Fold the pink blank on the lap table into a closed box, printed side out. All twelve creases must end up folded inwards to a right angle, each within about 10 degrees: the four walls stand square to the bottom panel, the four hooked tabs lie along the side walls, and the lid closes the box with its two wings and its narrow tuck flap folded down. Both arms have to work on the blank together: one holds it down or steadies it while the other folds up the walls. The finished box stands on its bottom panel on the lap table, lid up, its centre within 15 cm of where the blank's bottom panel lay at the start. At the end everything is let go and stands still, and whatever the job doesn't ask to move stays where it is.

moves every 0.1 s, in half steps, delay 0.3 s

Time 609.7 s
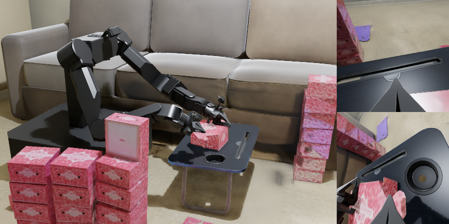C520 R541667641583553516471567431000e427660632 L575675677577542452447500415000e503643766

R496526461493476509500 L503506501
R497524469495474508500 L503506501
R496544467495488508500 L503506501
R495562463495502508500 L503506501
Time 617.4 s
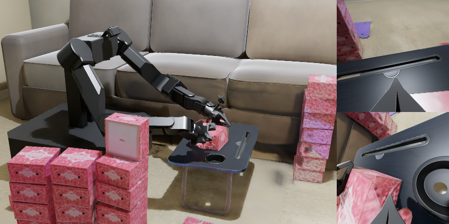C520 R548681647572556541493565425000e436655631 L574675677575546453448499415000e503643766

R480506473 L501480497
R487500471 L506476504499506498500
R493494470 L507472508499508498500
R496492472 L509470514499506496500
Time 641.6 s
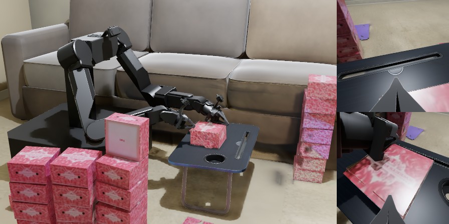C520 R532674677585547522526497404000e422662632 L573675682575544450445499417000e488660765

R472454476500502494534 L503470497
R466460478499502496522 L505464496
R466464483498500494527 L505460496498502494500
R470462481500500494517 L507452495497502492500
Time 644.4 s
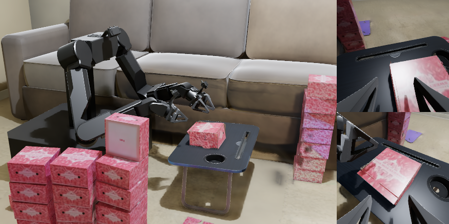C520 R521663673587545522526497404054e413661626 L554662696572548449443498418055e480666781

L506462504495498491500
L506472504495500493500
L505480502
L503488503
L502492499
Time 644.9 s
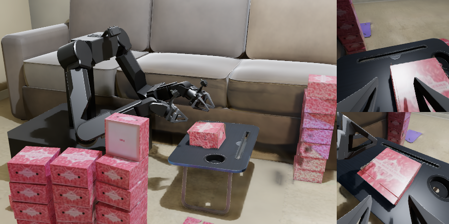C520 R521663673587545522526497404054e413661626 L554660696573545449443499418055e480666782

L501494497
L500498500
hold
R518506491499500498492
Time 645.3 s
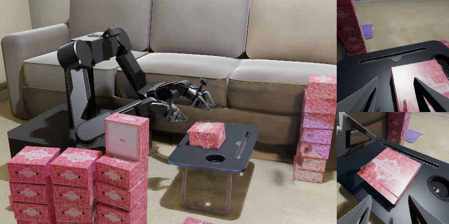C520 R521663673587545522526497404054e414661626 L554658697574544449444499417055e480666782

R534514483500500496492
R554526472501502497485
R557542469503504501485
R546538479503504501485
R540532492503504503485
R537526503503500503485
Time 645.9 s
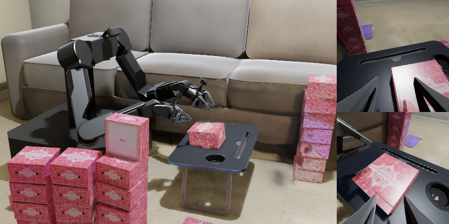C520 R527664670589540524528496404037e416660626 L554658697574544449444499417055e480666782

R536522506503500501487
R525518504501502502490
R516522509501500504493
R516520513
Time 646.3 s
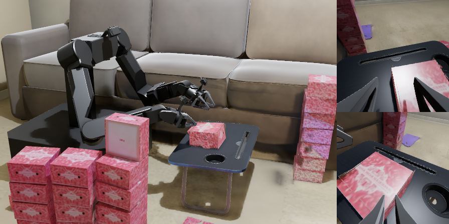C520 R534668666589539522525496403009e419659626 L554658697574544449444498417055e480666782

R518518515
R514518516
R511518517
R506520517
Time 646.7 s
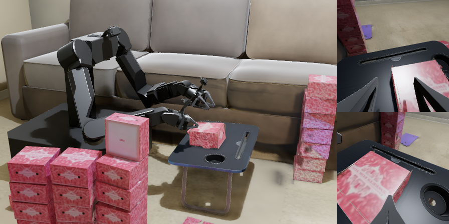C520 R536670665589540521525497403000e421659626 L554658697574544449444498417055e480666782

R506520517
R506520517
R504522518
R504518518
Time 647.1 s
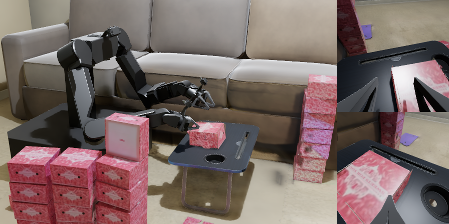C520 R537672665589540522525497403000e421659627 L554658697574544449444498417055e480666782

R503516520
R503516520
R503516520
R503516520
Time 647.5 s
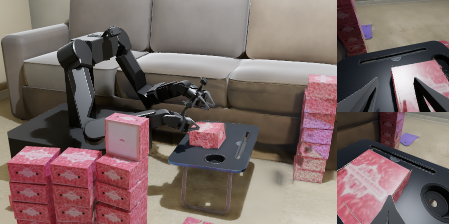C520 R537672664589540521525497403000e422659627 L554658697574544449444498417055e480666782

R503512514
R502506506
R500504500
hold
hold
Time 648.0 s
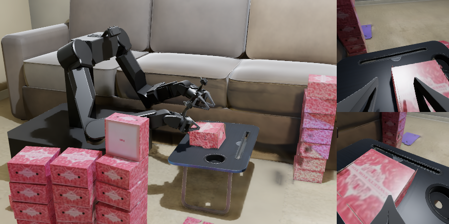C520 R537674667589540522526497403000e422660628 L554658697574544449444498417055e480666782

R501502504
R503502508
R503504508
R501506504
R500506500
R499506498
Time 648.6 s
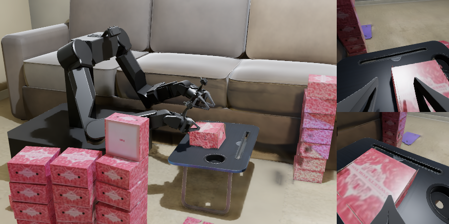C520 R538674668589540523526497403000e423660629 L554658697574544449444498417055e480666782

R500506500
R500506500
R500506500
R500506500
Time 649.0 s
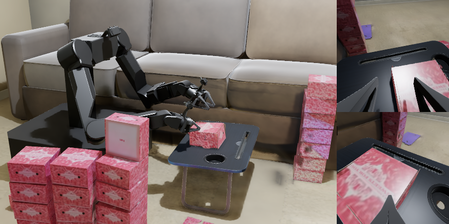C520 R538675668589540523526497403000e423660629 L554658697574544449444498417055e480666782

R500504500
hold
hold
hold
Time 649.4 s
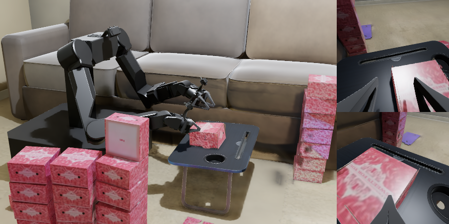C520 R538675667589540522526497403000e423660629 L554658697574544449444498417055e480666782

R500504500
R499506503
R498506501
R498506501
R498506501
R498508501
R498508501
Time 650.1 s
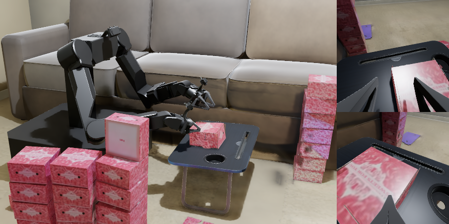C520 R538676668589540522526497403000e423660629 L554658697574544449444498417055e480666782

R498508501
R498506501
R498506501
R497506499
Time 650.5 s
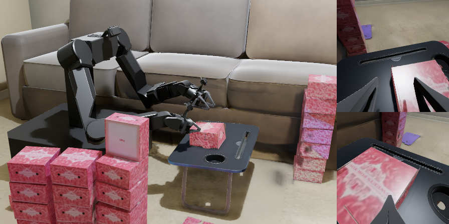C520 R539676668589540522526497403000e423660629 L554658697574544449444498417055e480666782

R497506499
R497506499
R497506499
R498504501
R498504501
R498504501
R498504501
R498504501
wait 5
R498502501501500497500
R498502501502500495500
R497502499502500495500
R499502496502500493500
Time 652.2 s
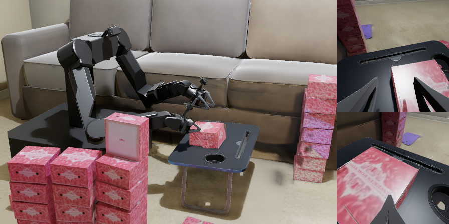C520 R538676668590538523526497403000e423660629 L554658697574544449444498417055e480666782

R500502494502500493500
R499504492502502495500
R500504489500502496500
R498504490500502496500
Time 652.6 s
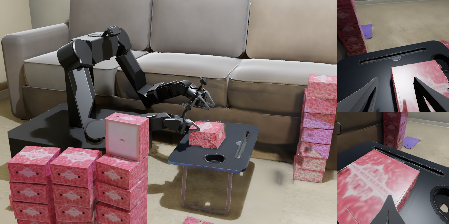C520 R538676669591533524527498404000e422661630 L554658697574544449444498417055e480666782

R500504489
R500504489
R500504489
R500504489
